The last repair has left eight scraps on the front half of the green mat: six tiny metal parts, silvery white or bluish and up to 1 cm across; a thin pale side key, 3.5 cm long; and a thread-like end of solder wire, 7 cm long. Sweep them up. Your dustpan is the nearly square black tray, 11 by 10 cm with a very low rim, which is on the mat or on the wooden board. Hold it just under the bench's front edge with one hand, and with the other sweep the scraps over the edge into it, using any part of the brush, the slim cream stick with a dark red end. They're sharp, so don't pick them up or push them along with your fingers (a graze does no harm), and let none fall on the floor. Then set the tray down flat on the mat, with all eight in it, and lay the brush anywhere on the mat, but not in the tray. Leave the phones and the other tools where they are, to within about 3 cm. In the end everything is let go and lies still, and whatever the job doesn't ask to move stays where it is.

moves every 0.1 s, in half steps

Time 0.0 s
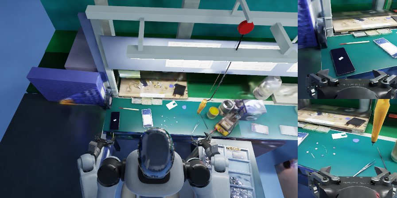C559 R593812363480556581597497526103e593770214 L433814362525556579595500470104e441781218

R486502525498504500488 L513504515498510502492
R470504553496510500488 L525508532498520502492
R458496568498508500491 L530510540498524504494e401504541
R469494541e541518537 L514510523498512502500e429490520
R473496540500504500487e547512538 L516510521498514502492
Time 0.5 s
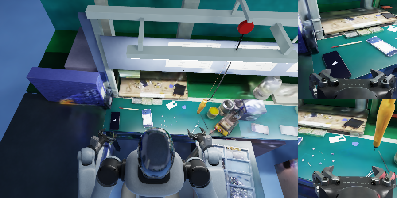C559 R589813374486558580598497519090e599778224 L438815368535558574590502456095e426782224

R468508549496508500487 L527512530496520502492
R456498566498508502491 L530510540496524504494
R473500536e602468565 L516508525498514502500
R475504536496502498487e574486572 L514508523498512502492e443488535
R472510551494508501487 L525512530498520502492e424482553
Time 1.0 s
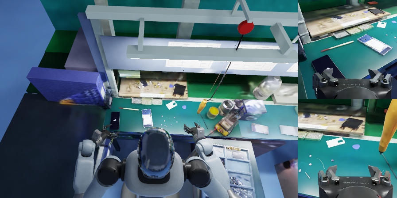C559 R582814386492561579599498511073e620777242 L444817375545560566581503442085e411782236

R464502565498508500491 L528510540498524504495
R475502540e545496580 L514508523498512502500
R479502540498504500489e529506578 L514506525498512502492
R479506554496508498489 L525512530496520502492e438478568
R470502571498510500492 L528510540496524504494e427470585
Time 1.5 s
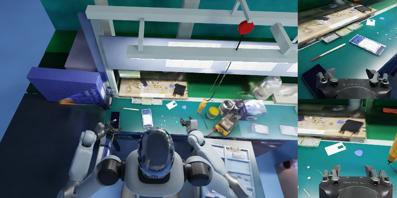C559 R575815399498563578600498504058e626782265 L451819383554562556570504428075e396779251

R480500544500506502500e513506577 L512510525498514504500
R484500544500506500491e504508568 L514506525500514502492
R485506558498508498491 L525510530498520502492
R474504573498508502493 L526508542498522504495e454470592
R486504543498506502500e500500566 L512506527498512502500e465470557
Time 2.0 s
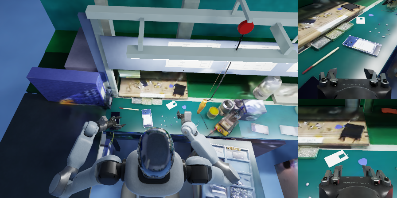C559 R570815413503564577600499497049e622789285 L456821390561565546557505418067e386774269

R490502545498506500493e502494564 L510508527498512504492
R491504561498508498493 L525512532496520502492
R484504574500508500495 L524508542498522504494
R492506543e495494553 L509506529500512504500
R496506543498506500494e501484556 L513504529498512502492e497494554
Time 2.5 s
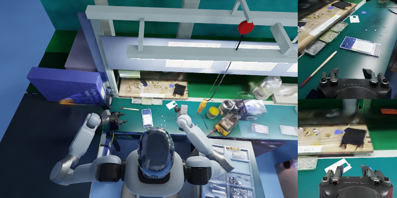C559 R568816425507564576600499491042e619790301 L462823397565567535544504410059e384773285

R495504561498508498494 L523510532496520504492e505500576
R490504575500510500500 L524508544498522504495
R496506545e496484549 L515504529500512502500
R498506544500506500500e504474550 L513506529500512502492
R499504560500506498500 L521508532498520504492
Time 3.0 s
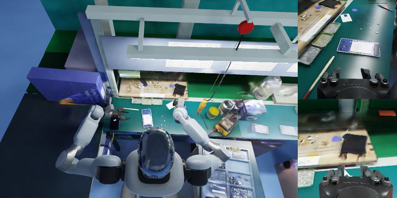C559 R566817440512564576599499485037e615787315 L467825404568570523528504404049e387775301

R494506573500508500500 L528506544498522502494
R500506544 L513504531498512502500
R500506544498506500492e496470549 L513508529498512502492
R497506560500508500492e490462565 L521510532498520504492
R501500576502510498494 L530508542496522504495e534482587
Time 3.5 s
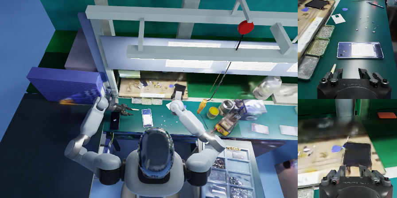C559 R565818455517564575598499479030e610783329 L474827412569572509511503401039e395777318

R500504544498506498500 L513504529498512502500e511474555
R498506544498506500495 L509506531498512502492
R497508558500508500495e474472550 L515514535498518504492
R494508565500508500500e473466557 L526510540498518502494
R502504546 L511510529498512502500e525472554
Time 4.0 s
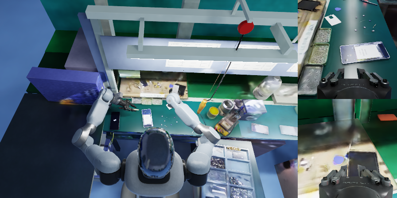C559 R564819468521564574596499473025e602779340 L479829419568573498495501400031e403773334

R503516530 L502520524498506502500e513470539
R500526524500504500500 L496526522498504504500
R500526520 L500526518498504502500
R500520518e493484517 L499520514
R503516516e499480516 L497516512500502500500e506480520
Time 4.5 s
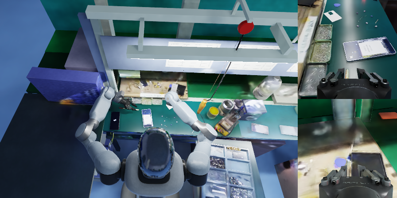C559 R563824474522564573596499472025e598777344 L480834423568574494491500400031e407769341

R505510512 L499514508500504500500e502476520
R503510510 L493510511
R497510508 L497510510
R497508508 L503510508500502502500
R499510508500502500500 L501510508e508484517
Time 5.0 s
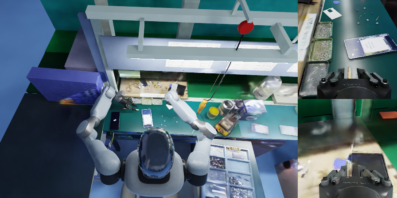C559 R564826476523565573596499471025e598776346 L480837425567574493489500401031e409767344

R501506508 L501506506e501480516
R498504504e501490508 L494504505
Re505490506 L494500503
hold
hold
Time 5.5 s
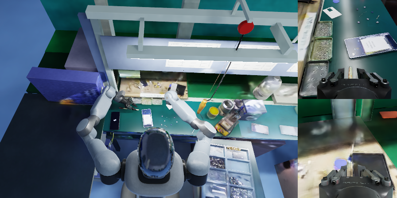C559 R563827476523565573596499471025e597775347 L480837426566574493489500401031e409765346

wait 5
R502506500 L504510500
R502512498 L506516497
R504512498 L508516495
R502514498 L503516494
R502512498 L502516496e503490508
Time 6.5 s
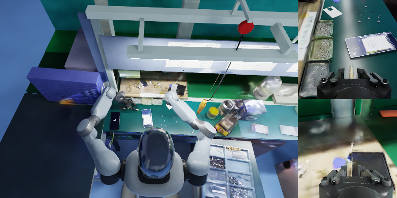C559 R564829476523564573596499470025e597775346 L481840426567574493489501401031e409765346

R500514498 L502516496e503486510
R498514498 L498512500
R498514498 L498510502
R496514498 L500512500
R498510498 L502508498
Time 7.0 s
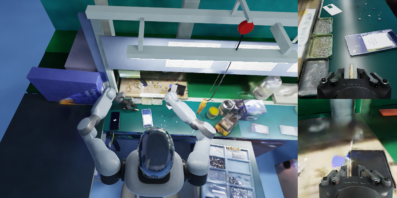C559 R564831477523564573595499470025e597775346 L480842426567574493489501401031e409764347

R498508498 L502506496
R498508496 L502506496
R498508496 L502506496
R498508496 L502506496
R498508496 L502506496
R498506496 L502506496
R498506496 L500506496
R498506496 L500506496
R498506496 L500506496
R498506498 L500506496
R498506498 L500506496e503494506
R498506498 L500506496e503494506
R498504498 L496506496
R498504496 L496506496
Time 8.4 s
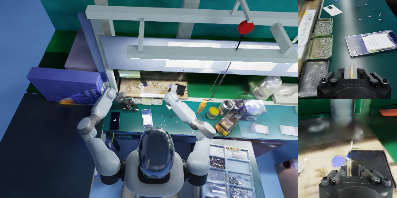C559 R564831477523564573595499470025e596776346 L481842426567574493489501401031e409763347

R498506496 L496506496
R498506498 L496506496
R498506498 L496500496498502500495
R498506498 L496496496498502500495
R498504498 L496496498498500502494
R498504496 L496496502500500502494
R498506496 L496496502500500500494
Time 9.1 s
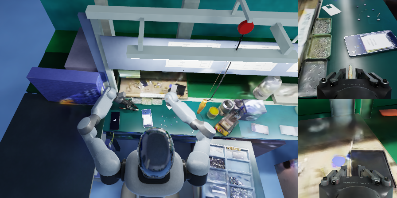C559 R564831477524564573595499470025e596776346 L481842425567574492489500401023e409763347

R498506498 L496496502500500500494
R498506498 L498496502502500500495
R500504498 L498496504
R498504498 L498496502
R498506498
